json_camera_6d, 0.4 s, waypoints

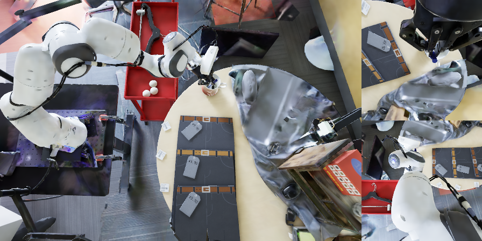R 163 -196 1144, 61 41 68, 36 -91 23, 14. Camera 1197, 0 -24 -97
{"arm": {"position": [0.163, -0.196, 1.144], "rotation": [-0.707, -0.100, 0.700, 0.357, -0.905, 0.231], "gripper": 0.014}}

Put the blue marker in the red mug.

{"arm": {"position": [0.164, -0.198, 1.141], "rotation": [-0.704, -0.102, 0.702, 0.359, -0.905, 0.229], "gripper": 0.000}}
